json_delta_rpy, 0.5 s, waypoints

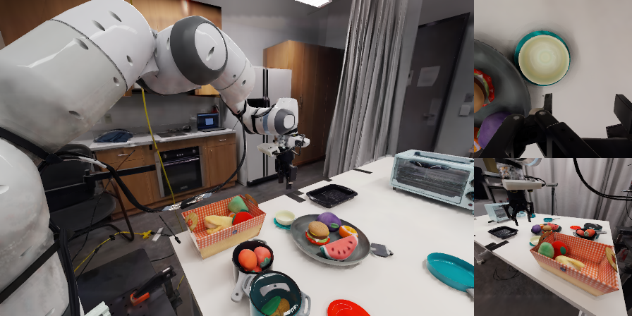R 729 140 149, -1 -2 -100, 42 91 -2, 63. Camera 114 -322 486, 60 75 -28, 78 -63 -3

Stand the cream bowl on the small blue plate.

{"arm": {"position": {"x": -14.0, "y": 8.3, "z": 1.0}, "rotation": {"roll": 1.3, "pitch": -0.8, "yaw": 0.4}, "grip": 1.00}}
